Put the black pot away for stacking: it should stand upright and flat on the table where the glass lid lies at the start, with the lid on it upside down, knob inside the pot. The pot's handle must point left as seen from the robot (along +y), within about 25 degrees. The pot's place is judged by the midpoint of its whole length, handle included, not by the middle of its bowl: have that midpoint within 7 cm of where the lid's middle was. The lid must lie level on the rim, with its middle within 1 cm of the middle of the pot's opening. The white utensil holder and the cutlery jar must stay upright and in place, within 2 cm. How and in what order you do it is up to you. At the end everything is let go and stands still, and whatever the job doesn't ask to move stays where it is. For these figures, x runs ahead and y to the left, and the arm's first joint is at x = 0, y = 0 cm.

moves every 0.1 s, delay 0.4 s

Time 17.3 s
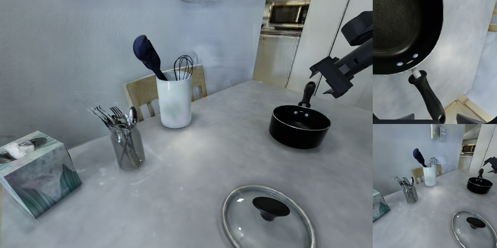C532 R614558400471579554445440558066

R504505498496500501500
R503504499496500501500
R503503499
R501502499
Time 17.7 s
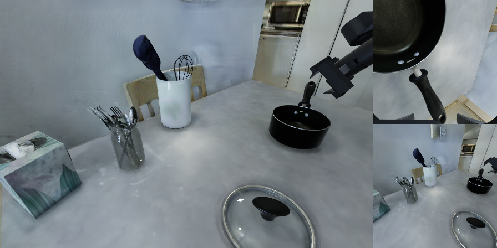C532 R615558401471580553444441558066

hold
hold
hold
hold
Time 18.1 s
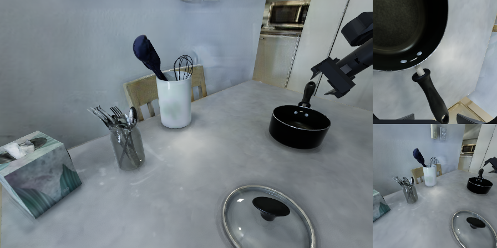C532 R616559400471581550444443560066

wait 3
R495511508
R492524516
R492526516
R496531515501501501495
R498528514503501501495
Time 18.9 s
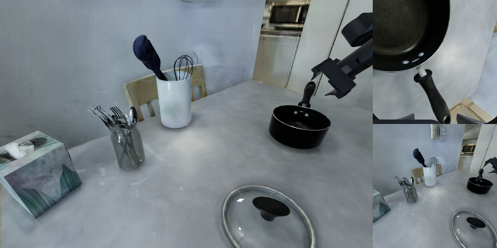C532 R616560401470582550444443561066

R508519505505502503495
R517517493504502504495
R516512489502502504495
R523495482502504505495
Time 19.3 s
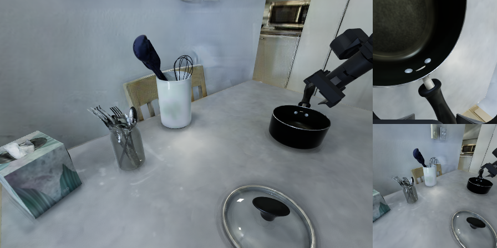C532 R615570403471584546444446563061

R532479477505506507500
R533477467504506508500
R530471468503510510500
R520473469503512512500
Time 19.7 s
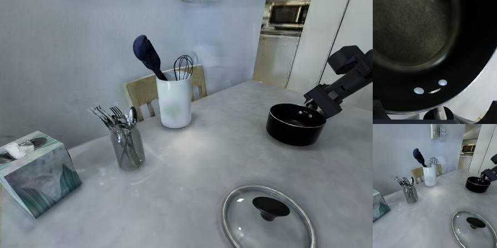C532 R617582401470585544444447564054

R510476473503511512500
R505478470501514514500
R503479468499518516500
R502481463496521518500
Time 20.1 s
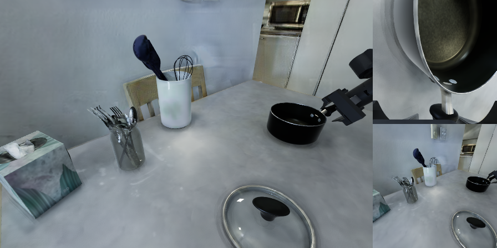C532 R626581389469585543451447569053

R499481461495523518500
R495482463494523519500
R493484464494524519500
R488486466493523519500
